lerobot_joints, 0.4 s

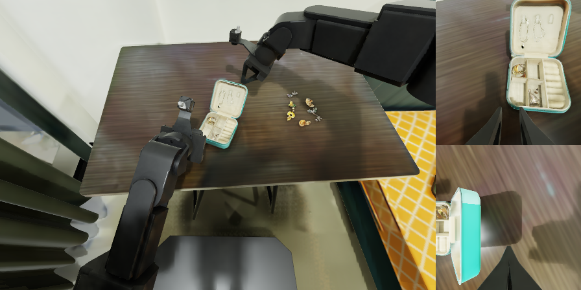R joints -74 19 92 -51 -80 36 51, 680 -50 81, 6 43 -90, 93 -36 -11, 0. L joints -4 -1 -15 116 0 -1 -61, 498 88 63, 75 -23 -62, -29 -96 0, 20. Torso joints 100. Base. Camera 218 26 486, 50 0 -86, 1 -100 0
{"right_j1.pos": -74.0, "right_j2.pos": 18.5, "right_j3.pos": 91.9, "right_j4.pos": -50.9, "right_j5.pos": -79.8, "right_j6.pos": 35.7, "right_j7.pos": 51.4, "right_grip.pos": 0, "left_j1.pos": -3.8, "left_j2.pos": -0.8, "left_j3.pos": -15.4, "left_j4.pos": 116.5, "left_j5.pos": 0.4, "left_j6.pos": -1.2, "left_j7.pos": -61.0, "left_grip.pos": 20, "t1.pos": 100.0, "forward.pos": 0.0, "left.pos": 0.0, "turn_left.pos": 0.0}

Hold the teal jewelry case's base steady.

{"right_j1.pos": -74.0, "right_j2.pos": 18.3, "right_j3.pos": 91.8, "right_j4.pos": -50.9, "right_j5.pos": -79.8, "right_j6.pos": 35.7, "right_j7.pos": 51.4, "right_grip.pos": 0, "left_j1.pos": -3.4, "left_j2.pos": -0.8, "left_j3.pos": -15.5, "left_j4.pos": 115.7, "left_j5.pos": 0.4, "left_j6.pos": -1.2, "left_j7.pos": -60.5, "left_grip.pos": 20, "t1.pos": 100.0, "forward.pos": 0.0, "left.pos": 0.0, "turn_left.pos": 0.0}
